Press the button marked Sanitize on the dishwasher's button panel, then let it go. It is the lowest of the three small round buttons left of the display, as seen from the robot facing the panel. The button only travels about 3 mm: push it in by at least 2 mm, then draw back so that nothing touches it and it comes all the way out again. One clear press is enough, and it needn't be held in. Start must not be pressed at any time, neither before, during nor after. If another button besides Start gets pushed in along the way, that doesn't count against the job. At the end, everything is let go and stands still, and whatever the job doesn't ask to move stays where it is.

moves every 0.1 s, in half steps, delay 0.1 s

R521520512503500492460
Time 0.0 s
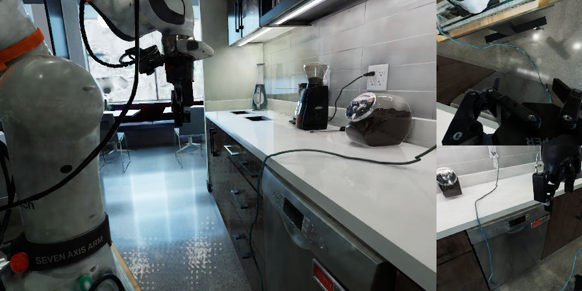C513 R474529419501597476465523591089e415425338

R540540523504500483460
R554556531505500479460
R563568532503502475460
R567572533503502475460
R567570533504502473460
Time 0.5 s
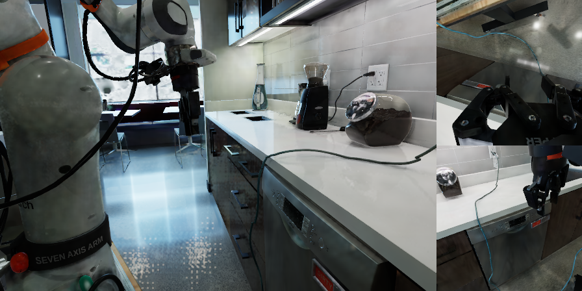C513 R482537425513597479467524591049e419424343

R569570534506502475460
R568570535506502475460
R566568534506502475469
R565570536507502476478
R564572538507502476487
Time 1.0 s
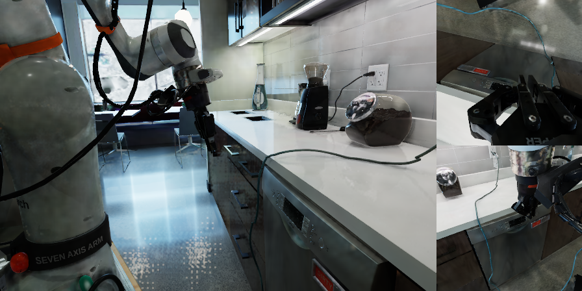C513 R496550432532593483472526592002e431423355

R563570539508502479500
R562570544508502479500
R565568550509502480500
R563568554509502480500
R563570556511502481500
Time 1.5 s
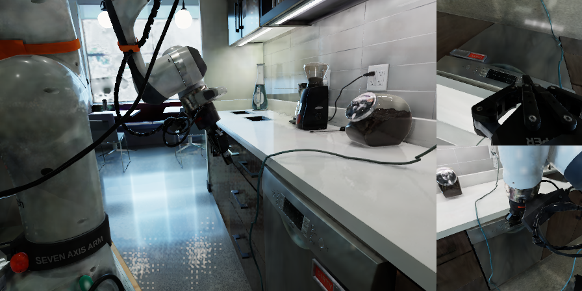C513 R508562438547587487476527593000e448426364

R564572555511504481500
R566568549508504481500
R551552536505504486500
R543544533505504486500
R538536529503504485500
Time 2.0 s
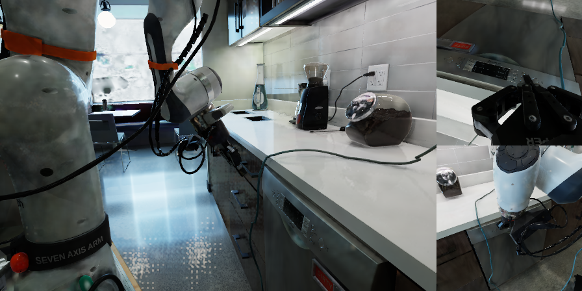C513 R516572444554584491479524595000e464431370

R536530528501504484500
R533526523500502486500
R529524521501502488500
R526518516502502490500
R524516512501502491500
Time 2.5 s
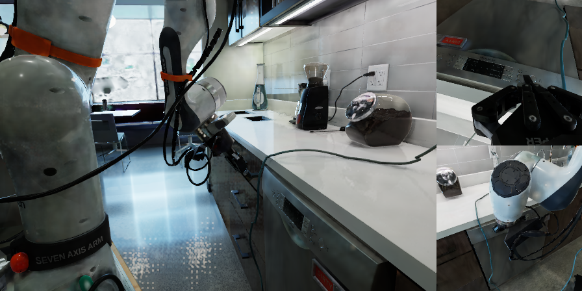C513 R521577448559580492481524595000e471436375

R522512511500502490500
R520512509500502490500
R520512509500500490500
R519510508501500491500
R514506505500502493500
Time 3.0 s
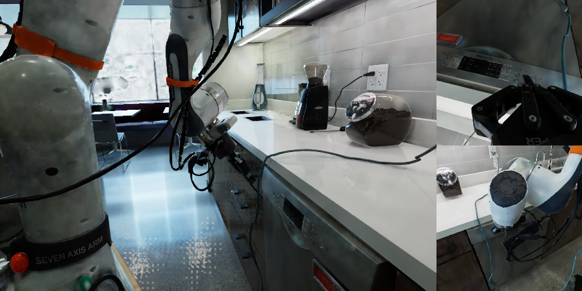C513 R523579450562578492482524595000e474439377

R510502502
R509500501
R507498500
R507498500
R506498499
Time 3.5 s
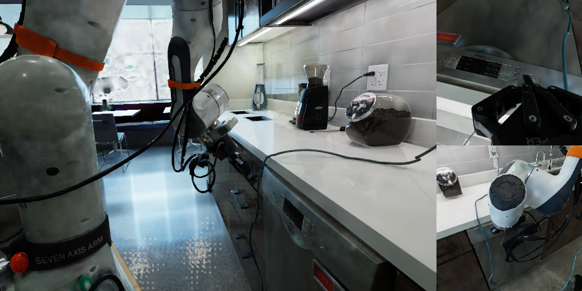C513 R524579450563577492483524596000e475440378

hold
hold
hold
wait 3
R511528495
R520556489
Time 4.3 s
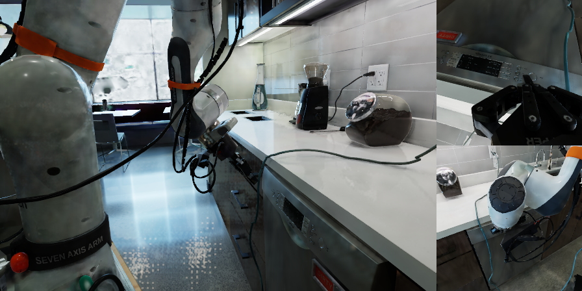C513 R525579450564576492483525595000e476441379

R522566489499498502500
R528580488
R530578492
R527566497
R530552502
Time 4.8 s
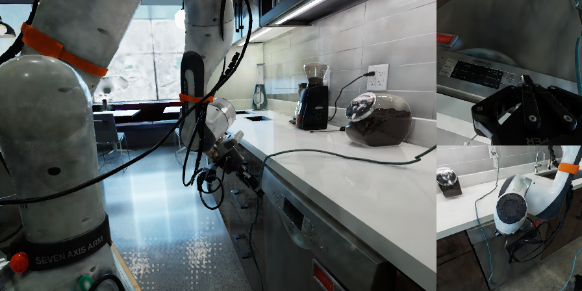C513 R531592446565576491483526595000e482447381

R533538506
R533526509
R529518511
R524512512
R519510511
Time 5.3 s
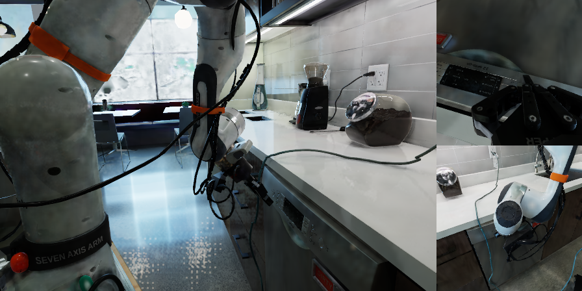C513 R537597446565575491484526595000e486452383

R513508509
R511508508501496506500
R513508506501496506500
R514508508501496506500
R510506507500496507500
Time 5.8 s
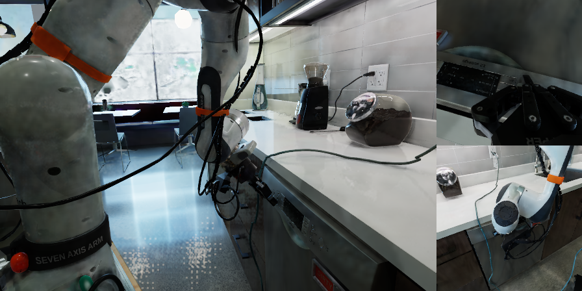C513 R540597447566575491485525596000e488453383

R507506505500496507500
R507506505500496507500
R507506505500496507500
R507506505500496507500
R507506505500496507500
R508506503501498506500
R507504500
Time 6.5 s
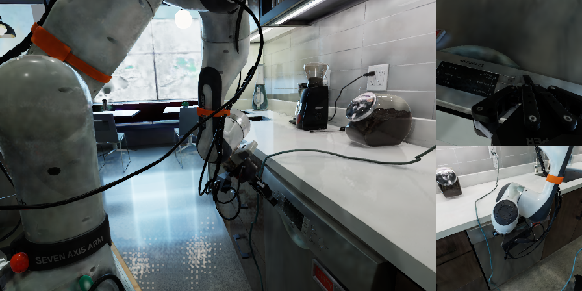C513 R540597448565576492483525595000e488453383

R508502499
R508502499
R485498497
R463494494
R434476493500500503540
R406458491500500503540
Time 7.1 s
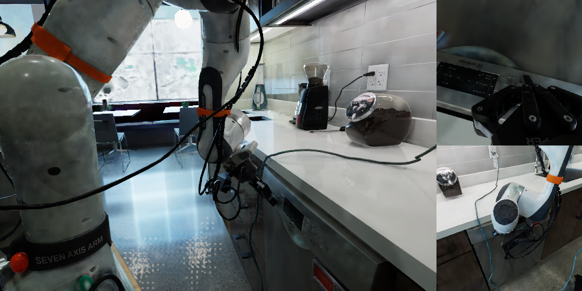C513 R537598449564577493482524595006e486451383

R392424490499502502540
R392390487500502497540
R422400482499502494540
R452422471496502492540
R475452463495502494540
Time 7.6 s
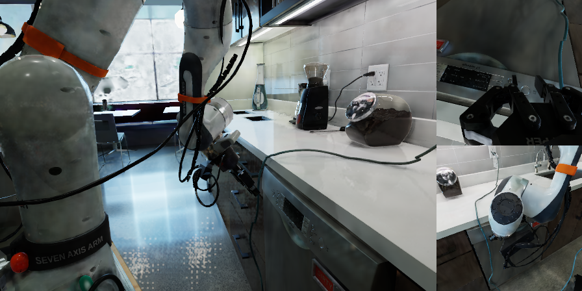C513 R524586453563578495481522596049e480445382

R485476462492502497540
R485486465494502498534
R487488469494502498526
R490486473495502497517
R494486484497502498508
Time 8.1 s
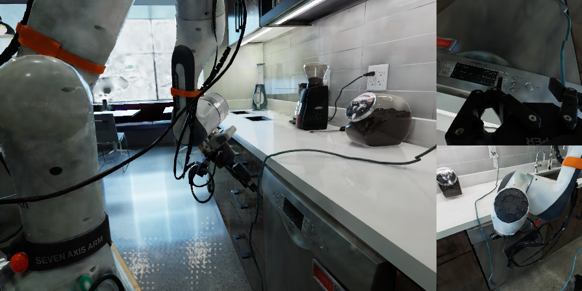C513 R523585449563577492482524595088e476442380

R495488494
R497492500
hold
hold
R502506501
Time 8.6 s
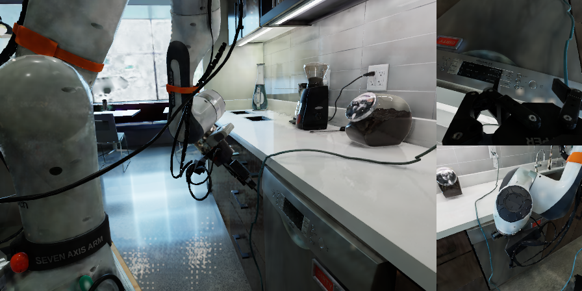C513 R522583448564576492483525595088e475441379

R502506501
R500506503
R500506503
R499506504
R499506504
R499506504
R500506503
R502504504
R502502504
R504500505
R503500507
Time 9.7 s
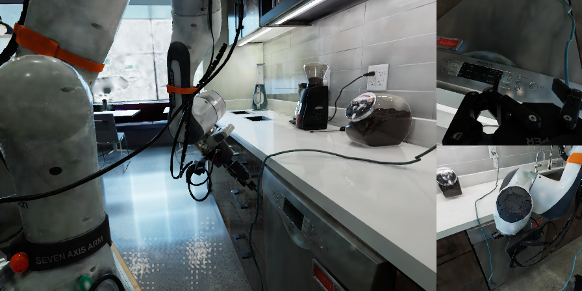C513 R522584448564577491483525595088e475441380

R502500504
hold
hold
hold
hold
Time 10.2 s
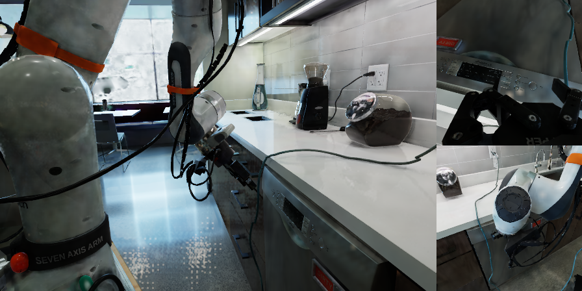C513 R522584448564577491483525595088e475441380

hold
hold
hold
hold
hold
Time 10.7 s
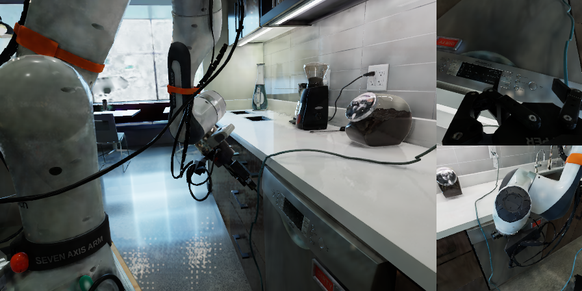C513 R522584448564577491483525595088e475441380

hold
hold
hold
hold
hold
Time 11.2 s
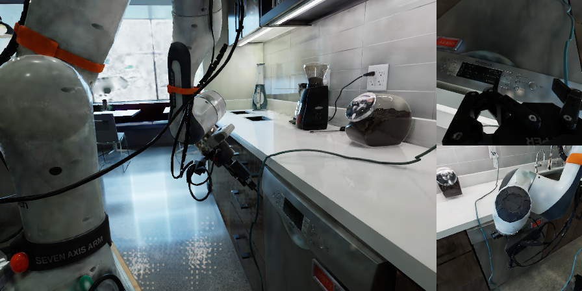C513 R522584448564577491483525595088e475441380

done
